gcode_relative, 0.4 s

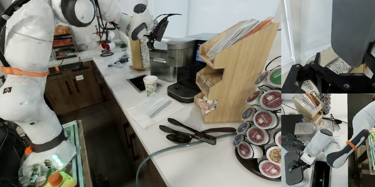R 751 375 576, 56 53 -63, -62 -23 -75, 88. Camera 199 -551 762, 34 80 -49, 90 -43 -10

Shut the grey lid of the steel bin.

G91 G1 X-33.8 Y14.3 Z45.2 A-0.2 B0.0 C0.0 S87.3
